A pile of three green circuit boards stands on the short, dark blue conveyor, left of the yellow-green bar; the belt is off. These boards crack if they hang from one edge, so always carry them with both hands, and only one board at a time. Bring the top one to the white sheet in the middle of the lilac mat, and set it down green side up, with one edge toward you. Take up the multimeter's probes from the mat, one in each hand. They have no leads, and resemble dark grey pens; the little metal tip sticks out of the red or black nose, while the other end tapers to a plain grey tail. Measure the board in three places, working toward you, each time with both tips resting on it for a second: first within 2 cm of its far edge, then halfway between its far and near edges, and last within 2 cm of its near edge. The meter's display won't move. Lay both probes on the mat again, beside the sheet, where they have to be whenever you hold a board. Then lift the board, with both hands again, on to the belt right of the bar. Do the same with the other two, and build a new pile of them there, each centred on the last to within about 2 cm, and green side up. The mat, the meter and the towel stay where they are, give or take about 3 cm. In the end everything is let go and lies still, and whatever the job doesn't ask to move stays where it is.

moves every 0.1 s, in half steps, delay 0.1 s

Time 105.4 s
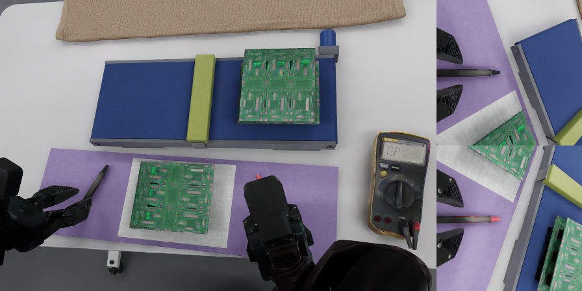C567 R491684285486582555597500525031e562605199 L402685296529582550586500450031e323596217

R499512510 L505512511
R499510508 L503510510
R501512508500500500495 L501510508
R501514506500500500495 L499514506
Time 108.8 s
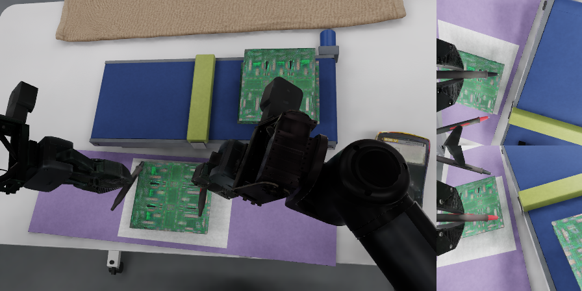C567 R463669293445583509576554464012e547620221 L431669297556583500581445523012e341615237

R490500503491504505500 L516498500489494495500
R490498503495504505500 L512498501492496497500
R486496504493504509500 L514496502491494495500
R484496504491506509500 L516496500491494493500
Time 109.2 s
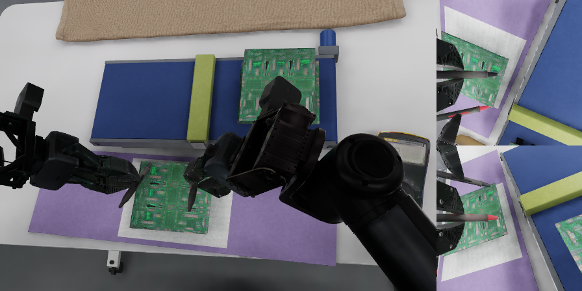C567 R460668293440580505571555457012e546619223 L435668296560580496577444532012e344617237

R486496504491506507500 L516496498489494495500
R484494504491504507500e503494512 L516496498489494495500
R488496503493504507500e507492511 L514496500491496495500e499496508
L508498501496498496500e495494509
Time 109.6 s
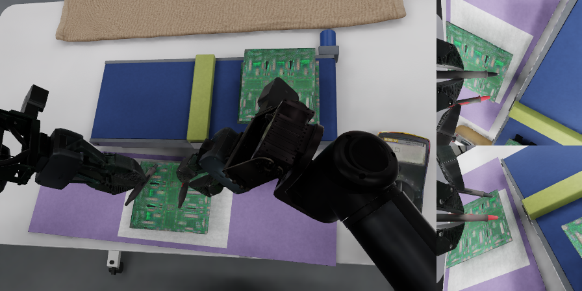C567 R456667294436577502566557450012e545620224 L438667296564577493573443539012e345618237

hold
hold
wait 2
R500508500 L498504502
R500514500 L498510504
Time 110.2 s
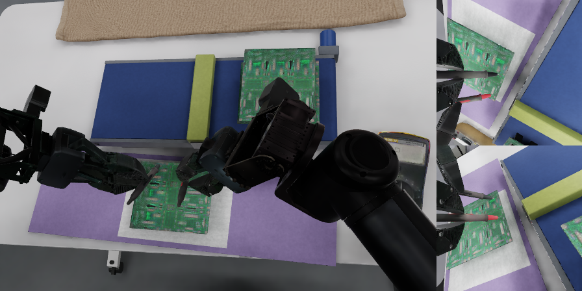C567 R456667294435576502565557449012e546619225 L439667296565576492572443540012e345617238

R498516500 L498512504
R498512498 L502508502
R495510495492500501500 L504508498492500503500
R497512492484500500500 L501510494484500504500
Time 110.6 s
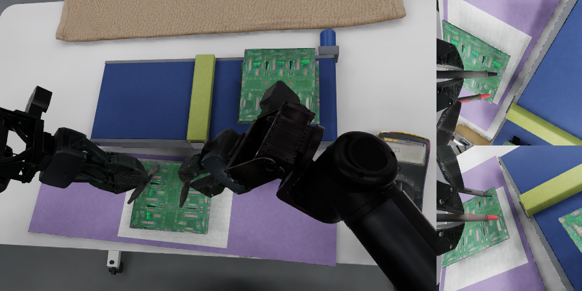C567 R457670294435576501565556449012e545620225 L438669297564576491572444541012e345617239

R496508496490500499500 L502506496490500501500
hold
Re507494505 L502504498e495492505
Re507494505 Le495492505
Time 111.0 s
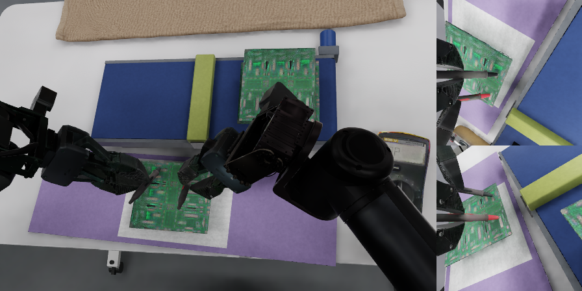C567 R456671293435576497565553445013e544620227 L439670296564576488572447544012e346618240

hold
hold
hold
hold
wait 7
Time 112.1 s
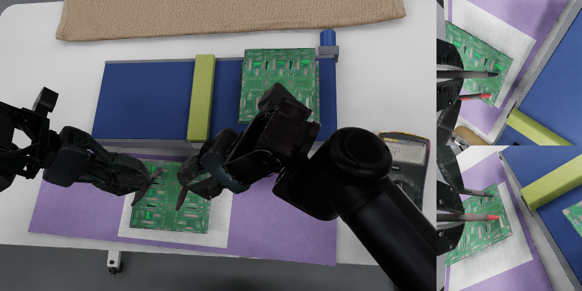C567 R456671293435576497565553446013e545619227 L439670296564576487572447544012e345617240

R501490488502500500500 L497490488502500500500
R499478478504500500500 L495478476506500499500
R493480459 L497480458
R488488453 L500486452
R489494457 L501494458
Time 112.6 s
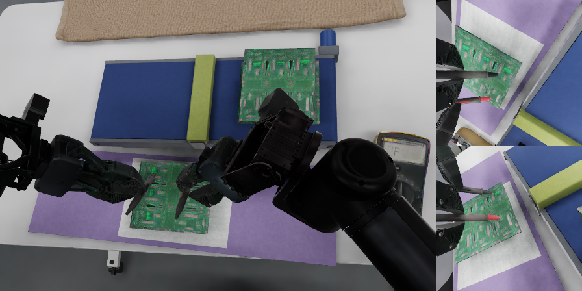C567 R456669289436577499566553446013e548618223 L437668291563577490573446543012e341615237

R490496467 L502496468
R493500473 L503498471
R493502475 L501500476
R494500481 L502500480
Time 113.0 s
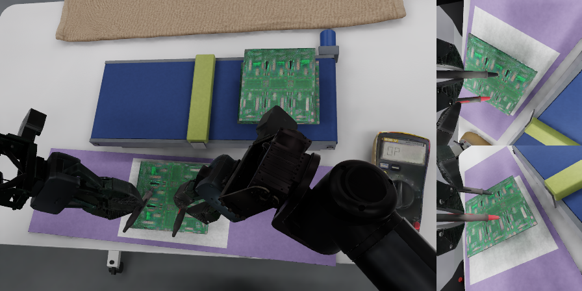C567 R455669282436577499566553446013e549618218 L437669285563577489573446543012e339614232

R494500487 L503500488
R495500491 L505500491
R495500495 L505500495
R496498496 L506498497
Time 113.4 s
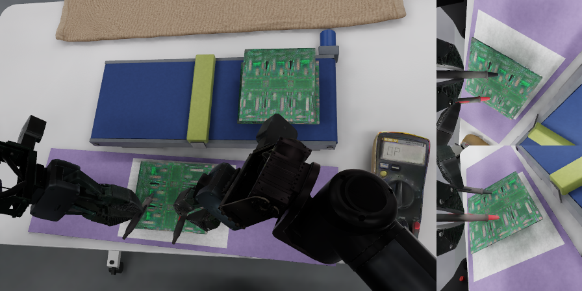C567 R455670280436577499566553446013e550618216 L436670283563577489573447543012e338614230

R496498498 L506496497
R496500498 L504498498
R496504498 L504504498
R494508497 L506508497
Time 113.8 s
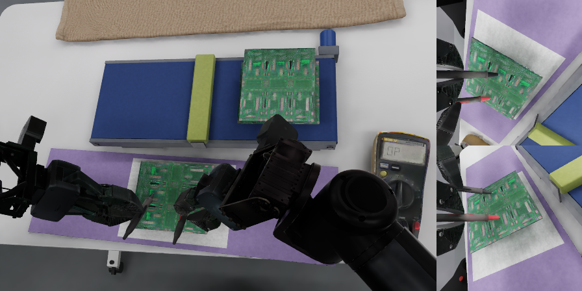C567 R455671280436577499566553446013e550618216 L436670283563577490573446542012e338614230

R494508497 L505506495
R494504497 L506502497
R496502498 L504500498
hold
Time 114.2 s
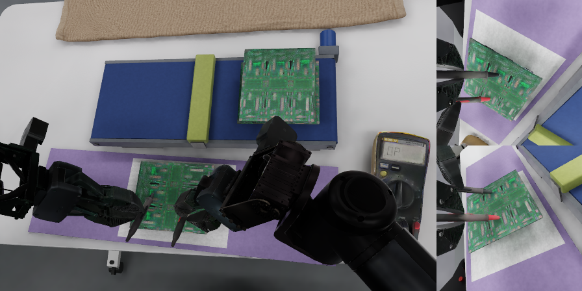C567 R455672280436577499566554447013e550618216 L436671283563577490573446542012e338614230

hold
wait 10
R498486486492500501500 L499486488488500503500
R497472474484500500500 L497472476476500505500
R493474461490500501500 L498476466488500503500
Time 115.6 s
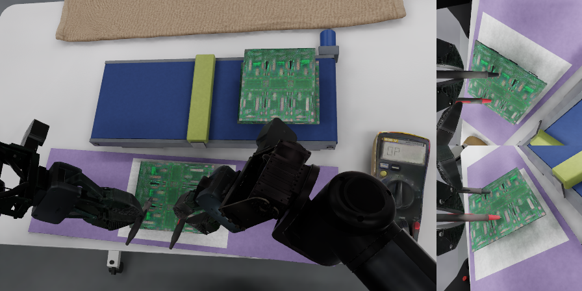C567 R454671278436577495565551444012e550618216 L436670280563576484573450547012e338614230

R493484461 L496488462
R495494460 L494496462
R494498468 L495502470
R497500474e515488490 L495504476
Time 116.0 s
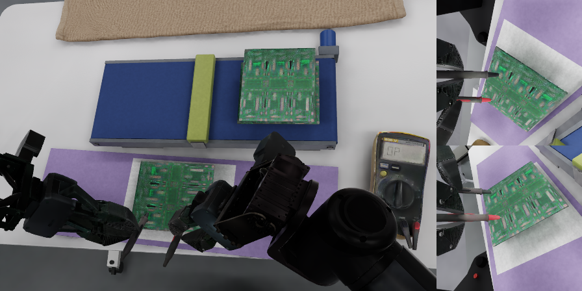C567 R453668271436576493565550442012e551617212 L436668273562576482573452548012e335612227

R497502476e513488492 L495504478
R498502480 L496502484
R496502484 L497504490
R497504490 L497506494
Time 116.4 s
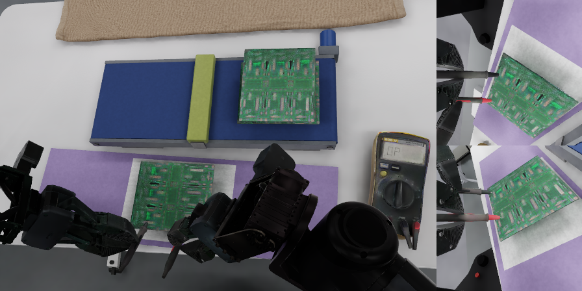C567 R453669267436576494565550442013e553616210 L435669269562576482573452548012e334611224

R497502494 L500504498
R498500496 L500502500
L498502502
R500500498 L500502500
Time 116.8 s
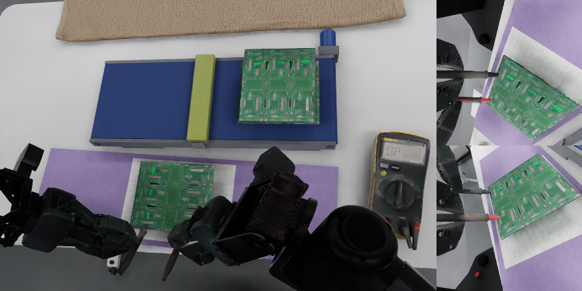C567 R453670267436576494565550442013e553616209 L435669269562577482573452548012e334611224

R498506498 L500508500
R500512498 L500512500
R498508498 L500510500
R500504498 L498506500
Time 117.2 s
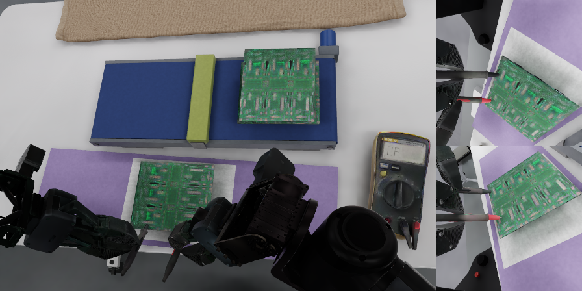C567 R453671266435576494565550443013e553616209 L435670269562576482573451547012e334611224

L498506502
L498504502
L496504502
L496504502
L496504502
L496504502
L496502502
L496502502
L496502502
L496502502
L498502502
L498502502
L498502502
L498502502
L496502502
L498502502
hold
R515482508509494493490 L483484512509506505490
R532464514516490486490 L470466522519512510490
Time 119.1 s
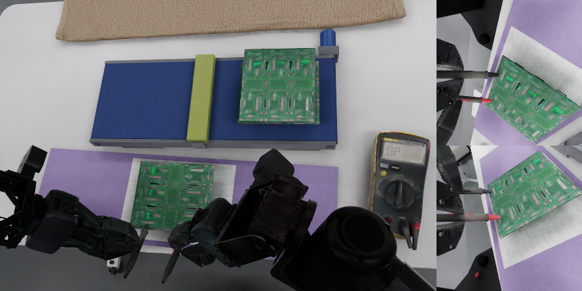C567 R453672266436577493566550444012e553616209 L435671269561577482574452547012e334611224

R535472524524486485490 L466474532527518511490
R531490527528484485490 L473492529531520510490
R533502524528482483490 L471504530531520510490
R531502523528482483490 L473502527531522510490
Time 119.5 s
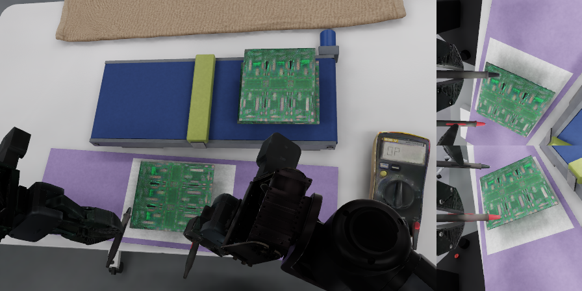C567 R462670270448585501577548458012e557612211 L427670275552585491583452529012e331607227

R531502525528482483490 L473502531532522512490
R531502523528482483490 L475502529531520510490
R531502523528482483490 L475502529531520510490
R530502519526482483490 L473506525530522513490
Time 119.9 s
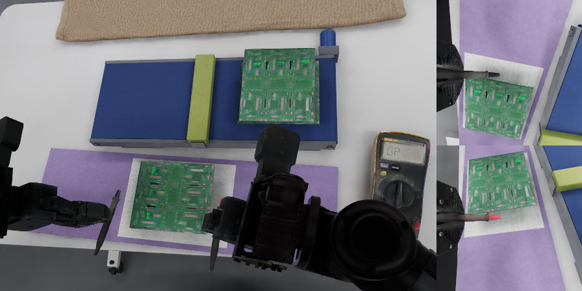C567 R471673275461591513588541477012e560608212 L420672282542590505590457506012e329604228

R529504521526482483490 L475506523529522511490
R529504521528482483490 L475504525529522511490
R528504519526482485490 L472506521530522513490
R530506515524482483490 L476506521529520511490
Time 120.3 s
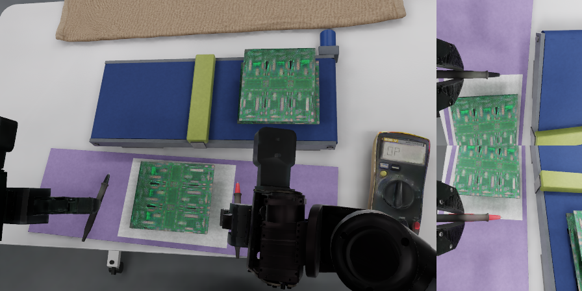C567 R479674280472592528595531495012e563605212 L412675289535591521593468484012e327600228

R532508514526482481490 L476506519527520511490
R528508513526482483490 L474508517528522513490
R523516509524482483490 L478516515530522513490
R519524508522482483490 L483524510527520511490
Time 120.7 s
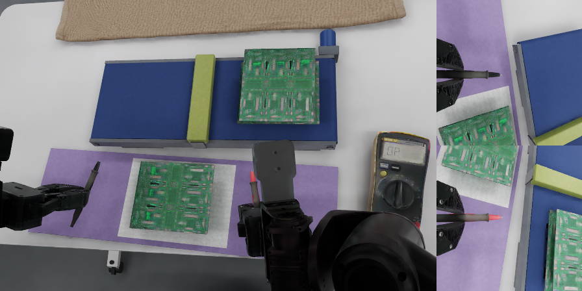C567 R487677285481588543598515511012e565601210 L405677297529588538592484465012e324597225

R504518498511488491490 L497520494513512505490
R497520492507492495490 L504522485506510503490
R496522498509492495490 L507524491508510503490
R493526491505494495490 L509526487506508503490
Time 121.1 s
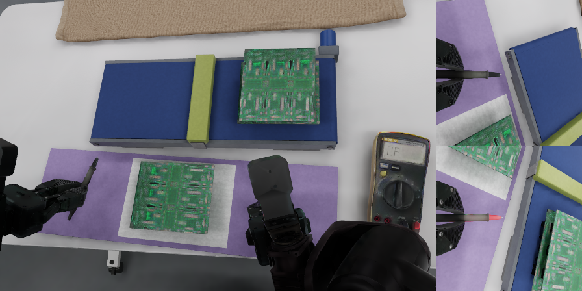C567 R491681287485584552598505520012e566601208 L402681299528584547589495455012e323595223

R491522495504494498490 L509522489506506501490
R489516495504494500490 L509518489504506500490
R492512497504496500490 L507516487502504500490
R489514495 L507516491
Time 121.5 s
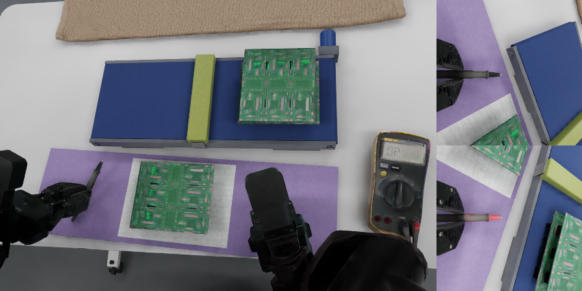C567 R491685287487582555597500524012e565602206 L402685299528582550588500452012e323596221

R489516495 L509516491
R489516493 L509516489498502498490
R489510493498498502522 L509512489498502500523
R489506491498498502522 L509506489498502498523e505510493
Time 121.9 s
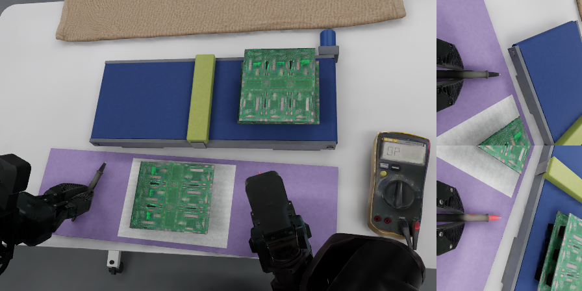C567 R491687287487582556597499524013e564603206 L402687299527581551587501451013e324598220

R489502493498498502519 L509502491498502498519
R490500497500500502508 L507500493498500498508
R490498497 L507500493
R487500495 L507498495
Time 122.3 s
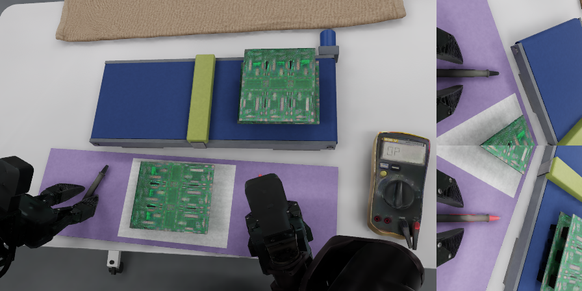C567 R491688287487582556597499524033e564603205 L403688298528582551587501451033e325599219

R492498499 L505498495
R494498501 L504498498
hold
hold
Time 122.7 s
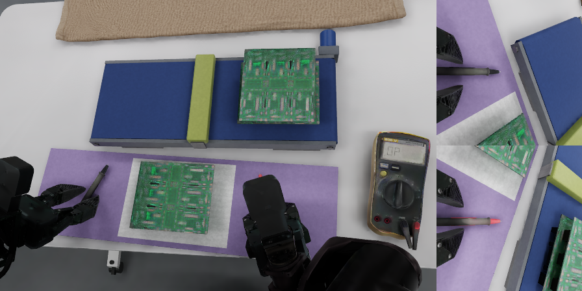C567 R490688286486582556597500524033e564604205 L403688298528582550587500451033e325599219

hold
hold
R500480500 L502480500
R500460500 L502460500
R493448507498504514500 L508448503495496489500
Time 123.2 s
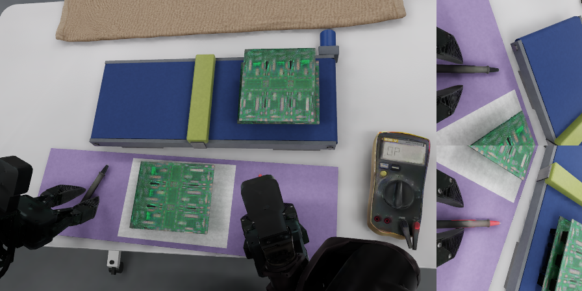C567 R489686286486582555597501524033e564603205 L404686297529582550587499451033e324597220

R483448510493508529500 L516450500487492475500
R485464508492510531500 L519462504487488471500
R485480506492510531500 L517476504485488472500
R484492504492510533500 L518492500482488470500
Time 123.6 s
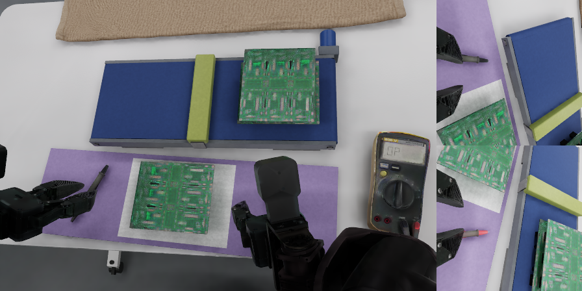C567 R484676287472580553596521519033e568597205 L409677297541580544588479457033e321592220

R486502504492512533500 L513500505485488472500
R486506502490512531500 L516504500484488470500
R486506500490510531500 L518502502484488470500
R484504504490510533500 L518502500482486470500
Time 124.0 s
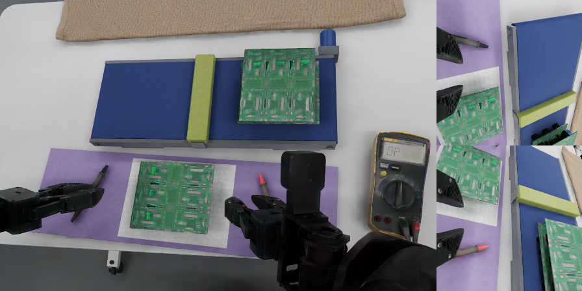C567 R479675288456574551588546510033e569595203 L414675296555574538583454468033e321593219

R486506504490512531500e492512483 L518502502482486470500
R494506503494508517500e492512485 L508504503490492483500
R492504501494506517500 L504504504492494487500
R488500503495506523500 L512500501490494481500
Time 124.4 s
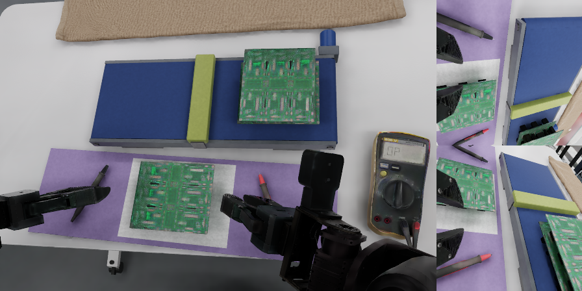C567 R476675289445567550578562502033e568597201 L417675296565567535575438479033e323596217

R490504503494508521500 L512502501490492481500e513524488
R490506501494508519505 L510502503490492483500e515524488
R488504501494508521505 L512500503490492481500
R490504503494508521500 L510500503490492481500
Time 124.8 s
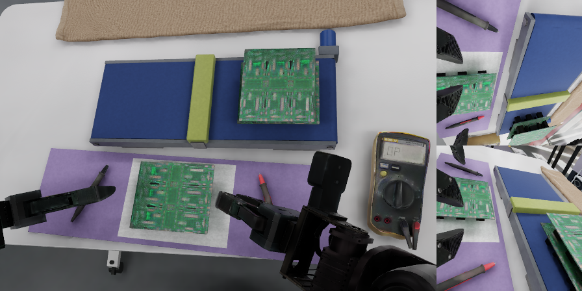C567 R473674290437560550568574496035e567599200 L421675295573560534567426488033e325600215

R494504501496506515500 L506502503492494487500
R500504500496502504500 L500504502
hold
R502502502
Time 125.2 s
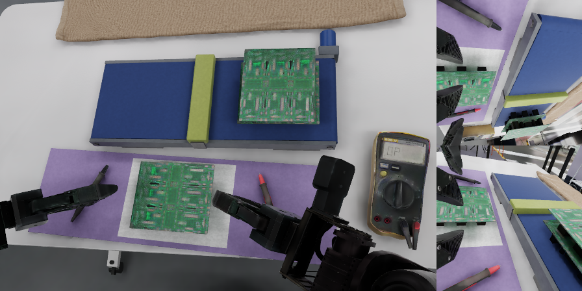C567 R471675290434556550561579492037e565600199 L422675296576556534561421493033e326602214

R504502504
R504502502
hold
hold
